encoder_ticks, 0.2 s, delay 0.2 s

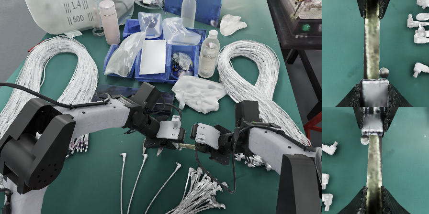R joints 4 105 62 -27 -34 -78, 373 -138 55, 24 58 -78, 97 -11 21, 16. L joints -27 124 84 -26 35 65, 383 -48 44, 3 -67 -74, -98 12 -15, 28. Camera 1 -59 716, 61 8 -79, 14 -99 0
2095,3244,2753,1738,1660,1161,16,1739,3458,3009,1753,2447,2784,28

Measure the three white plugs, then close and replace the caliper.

2104,3264,2770,1746,1670,1175,0,1759,3429,2977,1754,2403,2815,0
